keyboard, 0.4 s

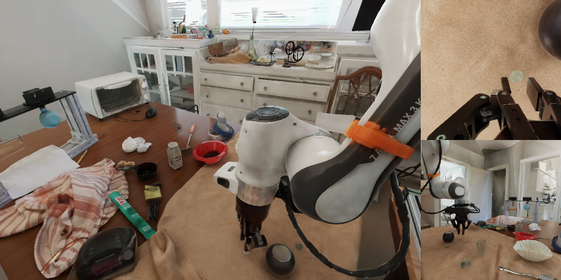R 75 486 300, -5 100 -4, 18 -3 -98, 27. Camera 529, -2 52 85, 100 3 0

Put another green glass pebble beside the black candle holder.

> d45 r10 w34 i1 l1
